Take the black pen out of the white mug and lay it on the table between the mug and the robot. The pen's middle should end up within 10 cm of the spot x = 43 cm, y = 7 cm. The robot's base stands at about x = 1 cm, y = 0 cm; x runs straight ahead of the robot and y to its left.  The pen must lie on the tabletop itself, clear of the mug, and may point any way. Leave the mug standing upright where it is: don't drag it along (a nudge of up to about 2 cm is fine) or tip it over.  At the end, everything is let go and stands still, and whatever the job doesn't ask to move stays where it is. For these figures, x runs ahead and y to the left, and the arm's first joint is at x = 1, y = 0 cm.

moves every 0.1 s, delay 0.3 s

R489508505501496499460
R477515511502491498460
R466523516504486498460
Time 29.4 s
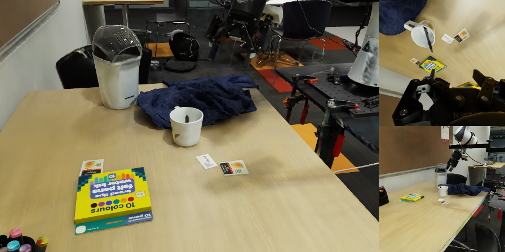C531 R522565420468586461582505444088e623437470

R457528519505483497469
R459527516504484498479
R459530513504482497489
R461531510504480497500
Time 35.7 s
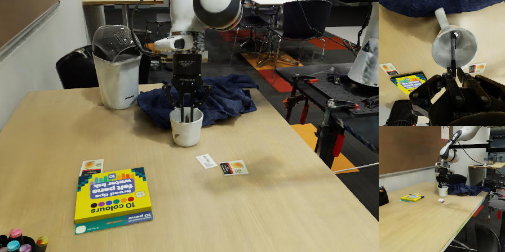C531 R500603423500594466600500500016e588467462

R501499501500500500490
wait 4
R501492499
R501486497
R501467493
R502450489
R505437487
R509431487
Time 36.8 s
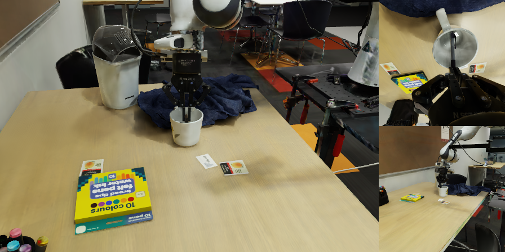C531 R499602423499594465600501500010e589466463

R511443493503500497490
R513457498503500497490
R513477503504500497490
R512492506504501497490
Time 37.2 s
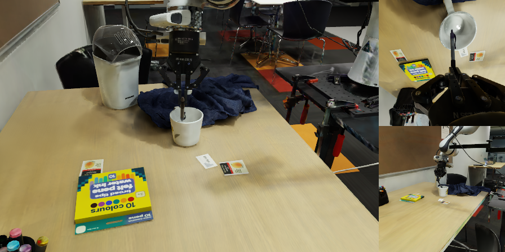C531 R497588418498593463600503501010e593460463

R511500506504501497490
R509502506504501497490
R508500505504501497490
R506499505504501497490
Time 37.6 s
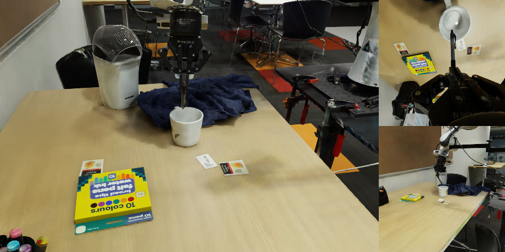C531 R498577416498593462600503501010e597455464

R506498503503500498490
R504498502
R503498501
R502499501
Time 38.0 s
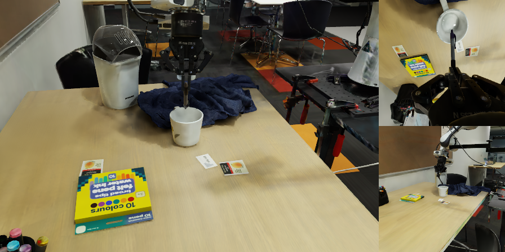C531 R499578417499594465600501501010e598455463

hold
hold
hold
hold
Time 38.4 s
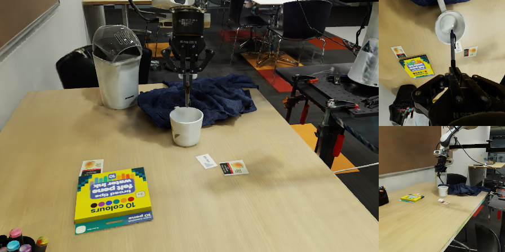C531 R500577417500594466600500501010e598454463

hold
R507500501502500500490
R515500503505500500490
R529502506509500500490
R539502507513501500490
R544502508514501501490
R546504509515501502490
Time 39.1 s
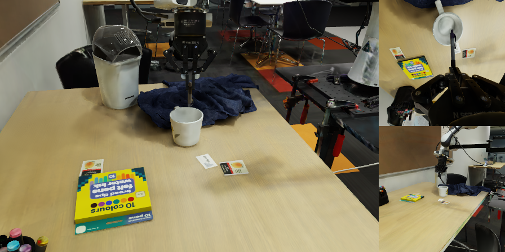C531 R503578418501595469600499501010e600453463

R547506510515501503490
R547508512515501503490
R535506509511501503490
R533509508511501503490
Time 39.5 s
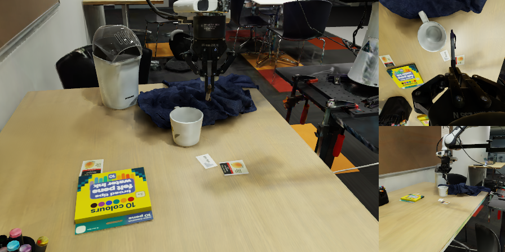C531 R515579420503599483600498501010e607449460

R533512509511501503490
R536517510513501503490
R528514506510500503490
R527517505510500503490
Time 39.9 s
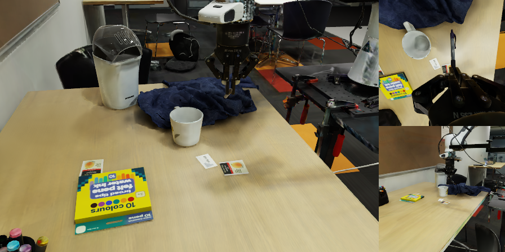C531 R527582423502600496600498501010e613445459

R526520505511500503490
R529525506513500503490
R521521503510500503490
R518528502510500503490
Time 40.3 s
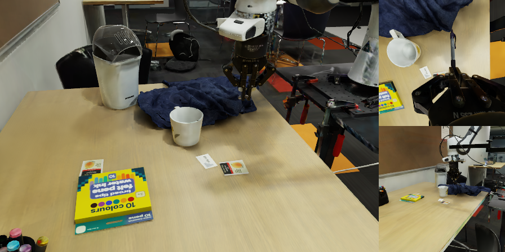C531 R538587426502600509600498501010e617444456

R515534503511500503490
R515542504514500503490
R509536502511500502490
R506541500512500502490
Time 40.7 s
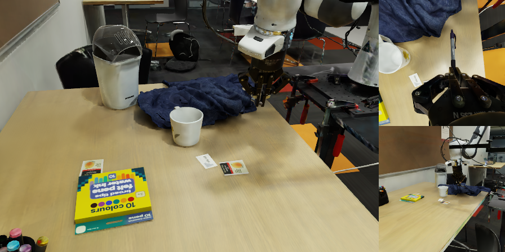C531 R549593428502597523600498501010e619445451

R502543500513500502490
R500545500514500503490
R496536499511499502490
R494534498510499502490
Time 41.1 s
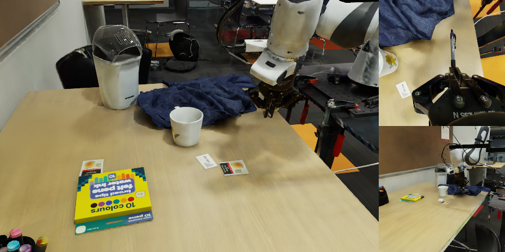C531 R556603430502594535600498500010e619450443

R491530498508500502490
R491528498508500502490
R491524497506500501490
R491522496505499501490
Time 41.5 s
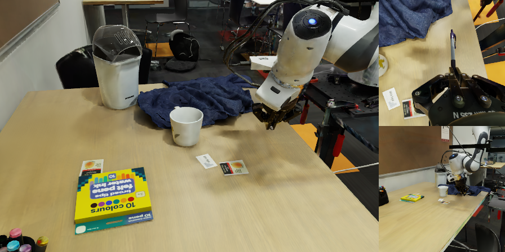C531 R558611431501590543600499501010e618457435

R491520496503500501490
R492519495
R493518495
R494516494
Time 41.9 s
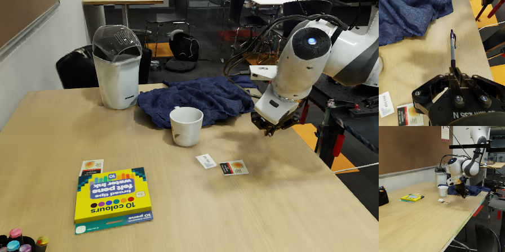C531 R558617432500587549600499501010e617462430

R495517494
R495518493
R496517493
R496515492
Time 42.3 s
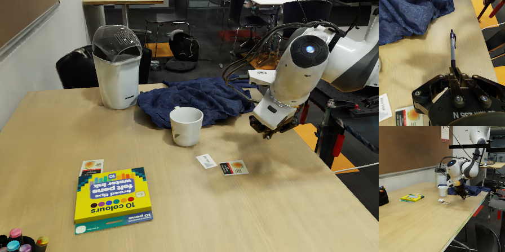C531 R557620432500587550600500501010e616465428

R496514491
R496512491
R496512490
R497511492
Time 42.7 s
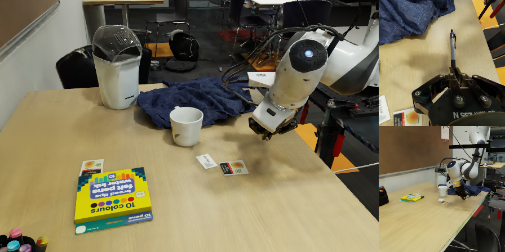C531 R557621433500586551600500501010e616466427

R498509495
R499506497
R499502499
hold
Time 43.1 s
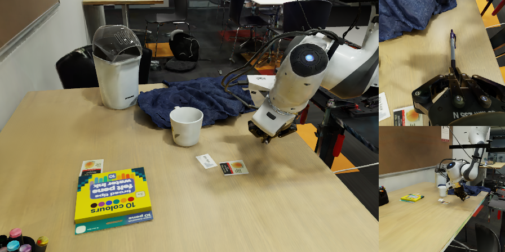C531 R557623431499586551600500501010e615468426

R501498500
R502498500
R502498500
R502498500
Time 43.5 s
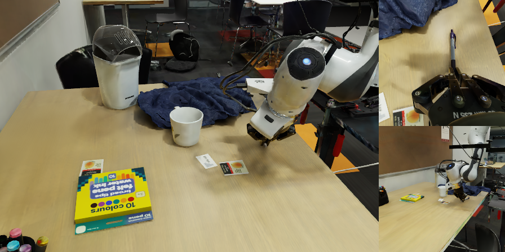C531 R556625430499587550600501500010e614470426

R502497500
R501497501
R501497501
R501497501
R501497501
R502497501
R502498501
R502498501
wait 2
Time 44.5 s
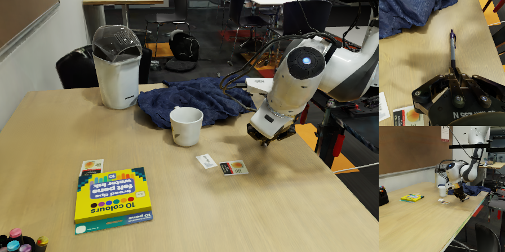C531 R556624430500587550600500500010e614469426

hold
hold
R499500500500500500540
R499500500500499500540
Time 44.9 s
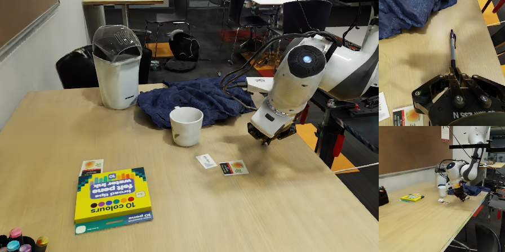C531 R556624430500587550600500500010e614469426

R499495500500499500540
R499491500499500500540
R499479500493500501540
R500469500487500500540
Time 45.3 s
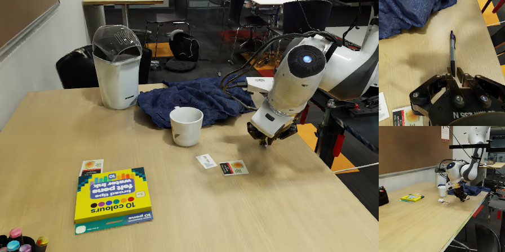C531 R556624430500587550600500500025e615468427

R500457501481500500539
R501449502477500500530
R503453503479501500521
R506462502483500499511
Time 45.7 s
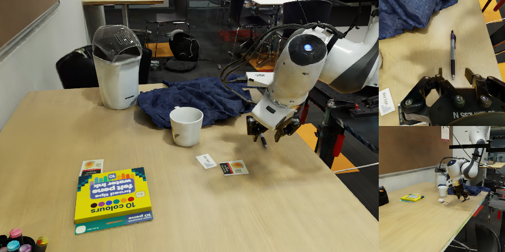C531 R556620429499590544600500501062e615464430

R508476500489500499500
R508489498494500499500
R506498497
R504502496
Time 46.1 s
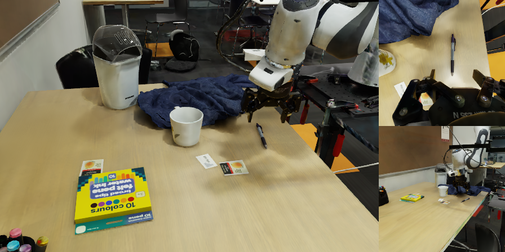C531 R554608430499596527600501500088e616452442

R501503497
R500503497
R499502499
R498502500
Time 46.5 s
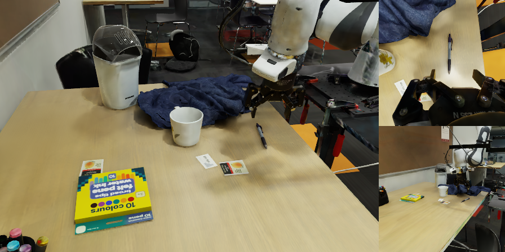C531 R556605430500597523600500500087e618448447

R498502500
R499502500
R499502499
hold
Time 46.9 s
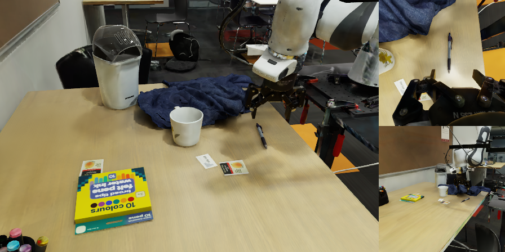C531 R557605430500598522600500500087e617448447

hold
hold
hold
hold
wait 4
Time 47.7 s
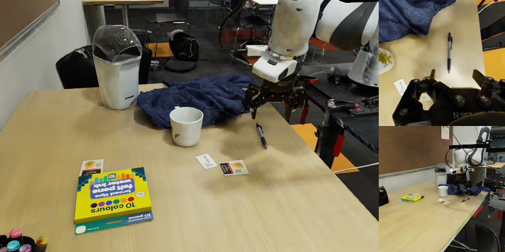C531 R557606430500598522600500500087e617448447

hold
hold
hold
hold
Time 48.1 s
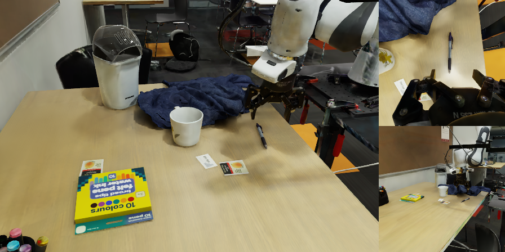C531 R556606430500598522600500500087e617449447

hold
hold
hold
hold
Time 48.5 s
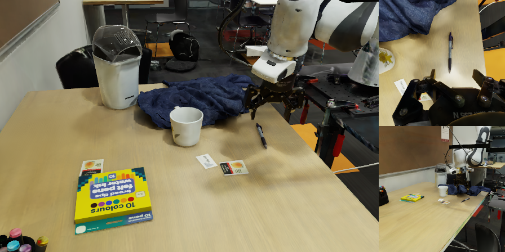C531 R556606429500598522600500500087e617449447

hold
hold
hold
hold
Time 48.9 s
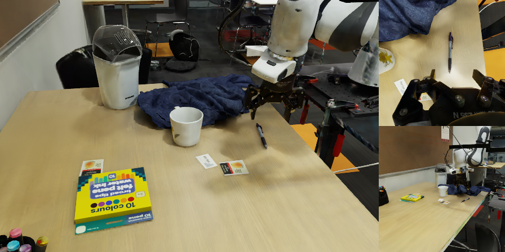C531 R556606429500598522600500500087e617449447

hold
hold
hold
hold
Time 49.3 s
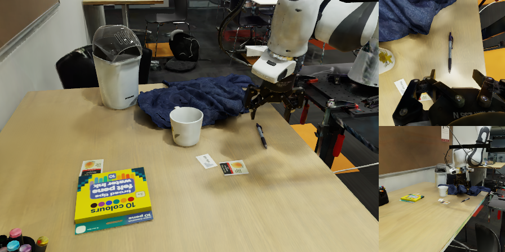C531 R556606429500598522600500500087e617449447

done
